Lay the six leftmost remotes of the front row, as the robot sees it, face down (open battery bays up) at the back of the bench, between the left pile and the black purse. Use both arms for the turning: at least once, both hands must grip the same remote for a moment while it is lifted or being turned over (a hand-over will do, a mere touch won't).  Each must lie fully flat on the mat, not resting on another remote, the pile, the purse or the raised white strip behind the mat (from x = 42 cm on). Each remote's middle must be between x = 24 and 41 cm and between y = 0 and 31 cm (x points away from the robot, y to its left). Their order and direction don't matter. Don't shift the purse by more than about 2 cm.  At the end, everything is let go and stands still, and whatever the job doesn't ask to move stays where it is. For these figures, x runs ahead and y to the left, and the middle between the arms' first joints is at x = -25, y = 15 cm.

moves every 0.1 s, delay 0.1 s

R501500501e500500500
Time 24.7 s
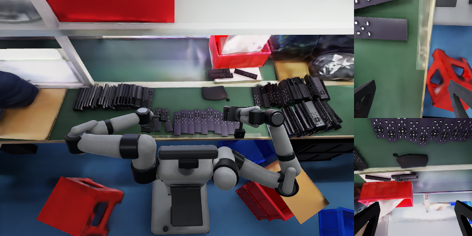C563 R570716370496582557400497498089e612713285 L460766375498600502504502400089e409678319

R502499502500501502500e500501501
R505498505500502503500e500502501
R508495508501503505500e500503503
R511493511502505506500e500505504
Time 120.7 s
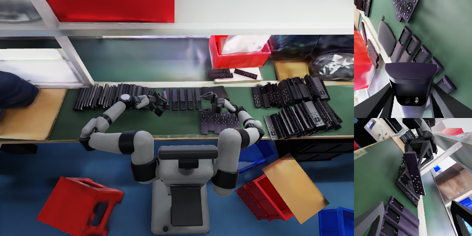C563 R533753404400500498498422563079e591718342 L485761410571567521444572458041e412699330

Re506510490 L490517520506507518490
Re507513488 L491517520506507518490
R501504498 L491517520507507517490
R502505498 L492519518507507517490
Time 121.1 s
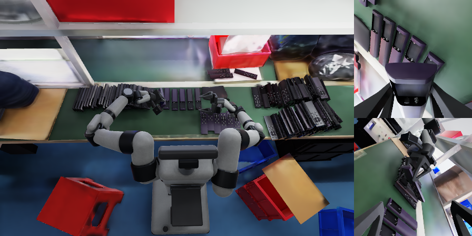C563 R533753403400500497499422562079e592720340 L479769417553582522423557470041e417701336

R501499501 L492521517506507518490
R501499501e504511490 L494521517506507518490
R501499501e504514488 L494521517507507518490
R499501498 L496523514507507517490
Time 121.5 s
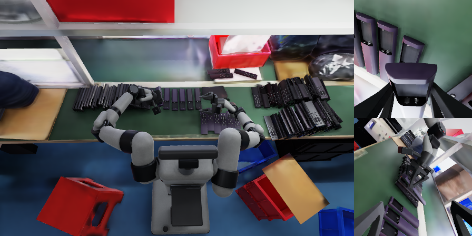C563 R534752404400500498499421562079e592722338 L474779424531591526408536482041e422704341

R500502499 L496525512506507517490
R500498501 L500516506503505510490
Re502512490 L502514504503504510490
Re502514489 L500517505504505513490
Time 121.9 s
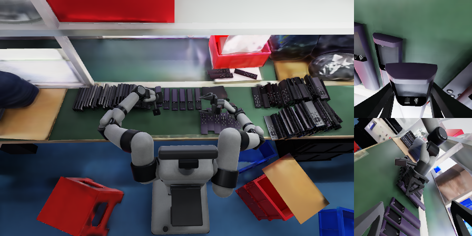C563 R533753403400500498498422562079e593724337 L472786427517594530403520490041e426707344

R500502498 L501516504503504511490
R500503499 L504512503503503507490
L501511503503502507490
R501498501 L500512502502502507490
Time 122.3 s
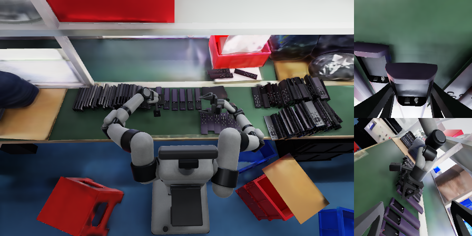C563 R533753403400500497498422562079e593727335 L470791429503594534400505496041e429709345

R501499501e500512491 L502510501501502505490
Re499514490 L503507500
L502506501
R498501498 L501507501
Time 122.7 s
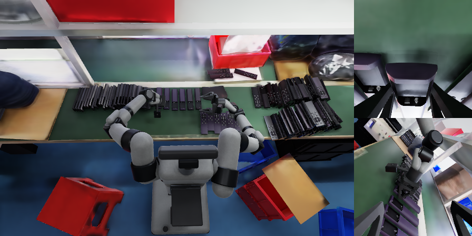C563 R534753403400500498498422562079e593729333 L470794429499594535400500498041e431710346

L502507500
R501498501e498510493 L505505500
Re498512492 L505504501
L504503501
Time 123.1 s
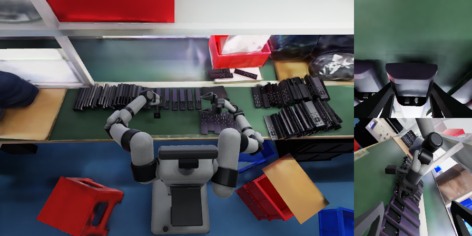C563 R534752404400501498498421562080e593731332 L470796429499594535400499498041e431711346

R499502499 L503502501
L503501501
L503500501
L503501500
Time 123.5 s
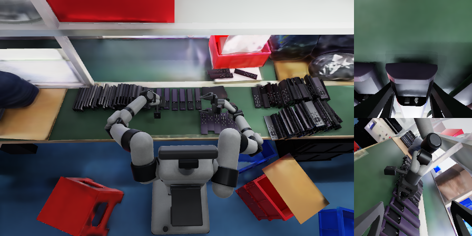C563 R534753403400500498498422562080e592732331 L470797429499594534400500498041e431711346

L503501500
L503500501
L502500500
L502501500
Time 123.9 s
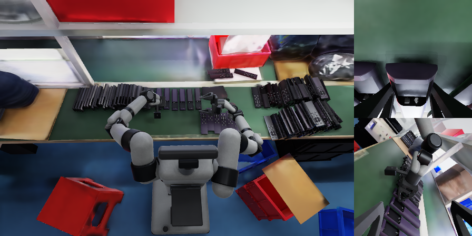C563 R534753403400501498498422562080e592732331 L470797429499594535400500498041e432711346

hold
hold
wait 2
L501500499500500499514
L501500499500500499510
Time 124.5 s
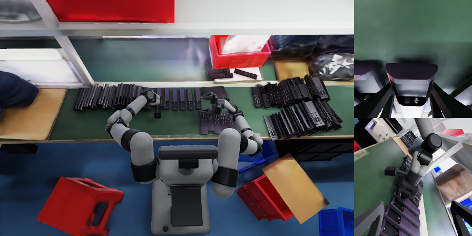C563 R534753403400501498498422562080e592732331 L471797430500594535400500498043e432711347

L500501499500500500507
L497501499
L498500499
L498500499
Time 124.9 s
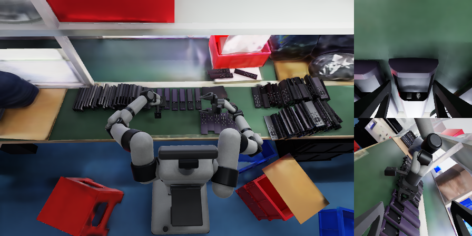C563 R534753403400501498498422562080e592732331 L471797430501594535400501498050e431711346

L496497499
L493494499
L494486500
L497479502
L499463493501501500530
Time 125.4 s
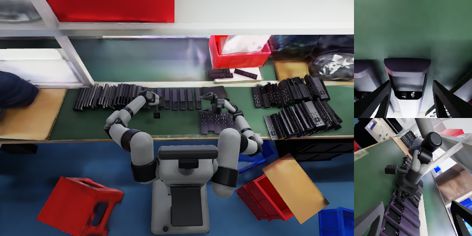C563 R534753403400501498498422562080e592732331 L470794429500594534400501497050e428708345

L497451482501501500530
L492448473501500501518
L488450471
L490464477
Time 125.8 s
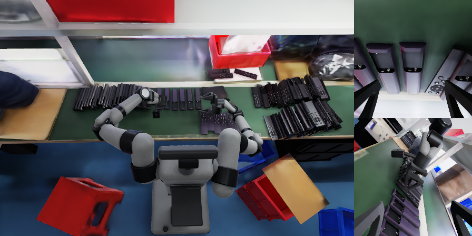C563 R534753403400501498498422562080e592732331 L470778420501594534400502498080e421700340

L492476486
L495488495
L499495496
L501497500
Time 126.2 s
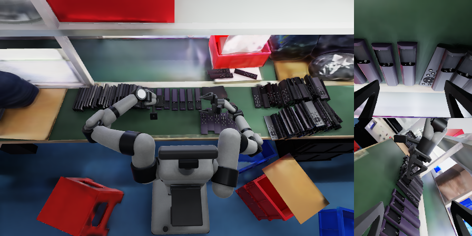C563 R534753403400501498498422562080e592732331 L468771414500594534400501497080e416692335

L501497500
L501497501
L501497501
L501497501
L501498500
hold
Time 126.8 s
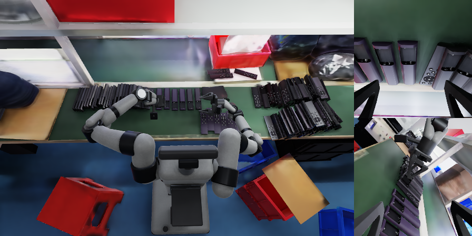C563 R534753403400501498498422562080e592732331 L468770414500594535400501498080e416692335

hold
hold
hold
hold
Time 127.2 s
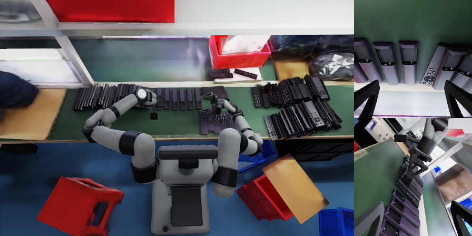C563 R534753403400501498498422562080e592732331 L468770414500594535400501498080e416692335

hold
hold
hold
hold
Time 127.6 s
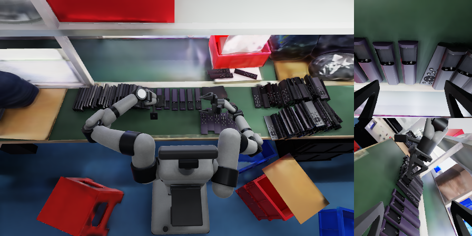C563 R534753403400501498498422562080e592732331 L468770414500594535400501498080e416692335

hold
hold
hold
hold
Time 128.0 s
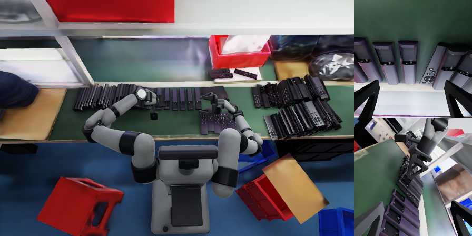C563 R534753403400501498498422562080e592732331 L468770414500594535400501498080e416692335

done
